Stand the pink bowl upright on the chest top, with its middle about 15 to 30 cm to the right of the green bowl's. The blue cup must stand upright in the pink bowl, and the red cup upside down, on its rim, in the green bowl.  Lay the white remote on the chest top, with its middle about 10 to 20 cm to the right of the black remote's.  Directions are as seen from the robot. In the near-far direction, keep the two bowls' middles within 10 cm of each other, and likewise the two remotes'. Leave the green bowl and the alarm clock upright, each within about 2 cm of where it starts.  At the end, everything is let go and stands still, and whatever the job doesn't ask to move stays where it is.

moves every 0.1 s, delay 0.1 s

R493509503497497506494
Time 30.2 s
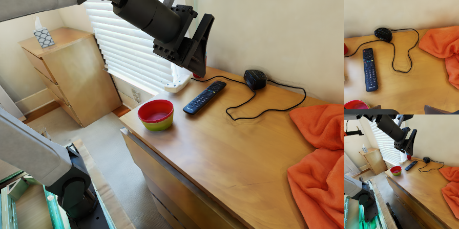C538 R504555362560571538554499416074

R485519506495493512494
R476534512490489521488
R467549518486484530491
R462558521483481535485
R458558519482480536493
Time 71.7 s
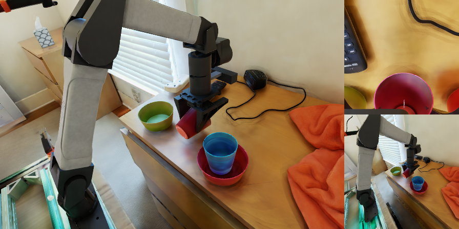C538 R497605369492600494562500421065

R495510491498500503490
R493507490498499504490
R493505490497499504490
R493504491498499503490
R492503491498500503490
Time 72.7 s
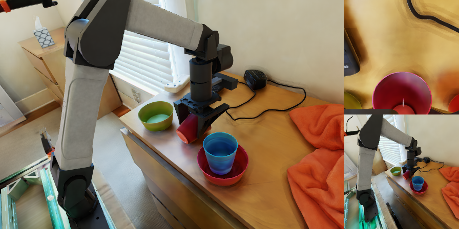C538 R497608367491599493562500421074

R498499499
R499498500
hold
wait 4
R506499504505500493500
R510499508510500487500
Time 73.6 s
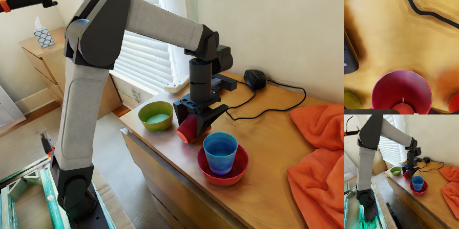C538 R496608366490599492562500421073

R513495511517499479500
R518488515523499471500
R521485517526499467500
R524483519527499466500
R525485520527499465500
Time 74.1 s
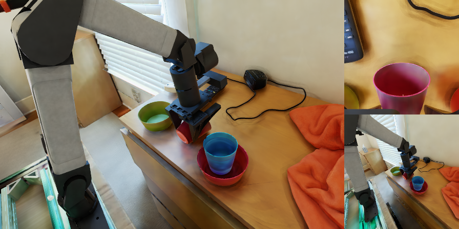C538 R494607364512599510562500422073

R525485520527499466500
R524484519527499466500
R525481520528499465500
R525478520529499464500
R524476520530499463500
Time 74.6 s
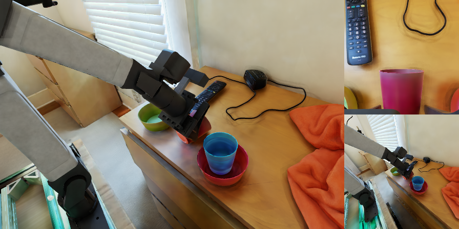C538 R495607365545582536563500422073

R523474520530499463500
R521471519530499463500
R519473517526499467500
R517476515524499471500
R513483512517499479500
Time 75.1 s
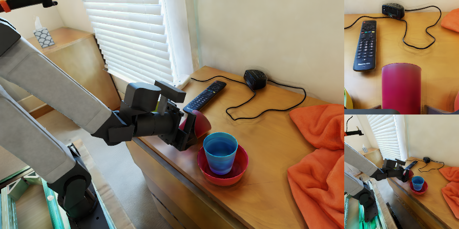C538 R495609365567551554562500422073

R509486509513499485500
R509482510510499489500
R509484509507499492500
R506488507505499495500
R504494505503499497500
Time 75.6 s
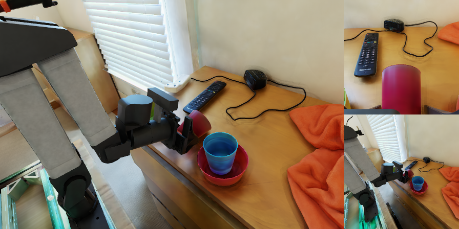C538 R497608366573537558562500422073

R502497504
R501499503
R501499503
R501499503
R500500502
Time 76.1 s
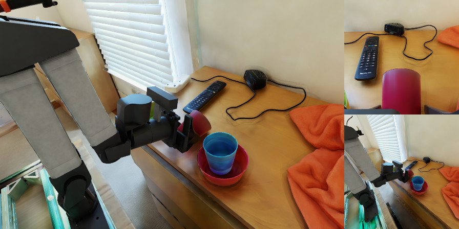C538 R497607367573535558563500422073

R501499502
hold
hold
hold
R501499500500500500460
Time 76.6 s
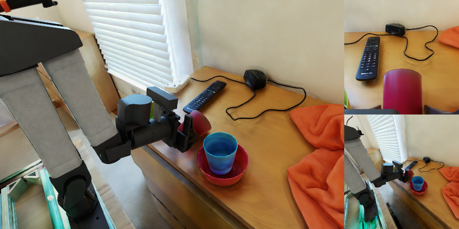C538 R497607367573535559563500423073

R501499500500500500460
R499502499499501502460
R498505498498501503460
R495502497497501504460
R491499497495501506460
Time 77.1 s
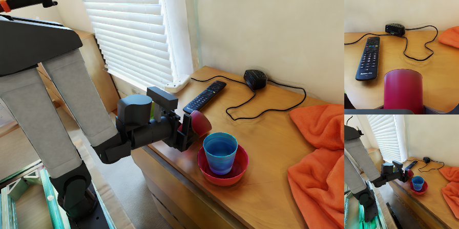C538 R497607367573535559563500422060

R488485499495501506490
R488472502495502506490
R488461506497502504490
R488461505496502505490
R484475501494503509490
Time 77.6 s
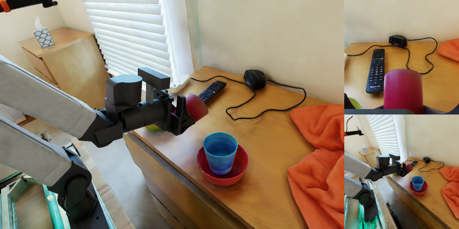C538 R496591370573531561564500423060

R482486499493504511490
R477498499491508523490
R475502498490513533490
R475502500490517540490
R473505500489519544490
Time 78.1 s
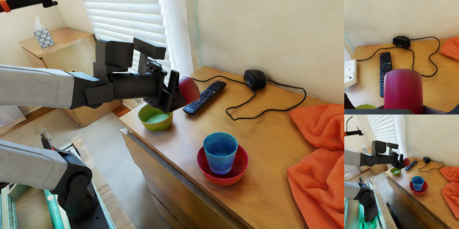C538 R491579375570545556559508420060

R468514498488519548490
R464518496487519549490
R462516497487518549490
R461510499489518549490
R461506501490518549490
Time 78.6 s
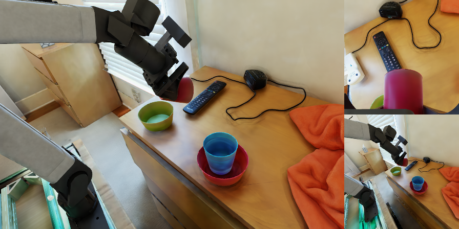C538 R486579380546581537533523408060

R462502502490518548490
R463500502490519548490
R463497504490518548490
R464496505490518548490
R465494507490518547490
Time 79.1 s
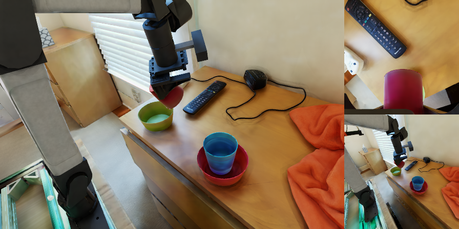C538 R479581386502597522500522403060

R468495508491518545490
R472496509491518544490
R478502508492514533490
R483508508493509521490
R486508505495505512490
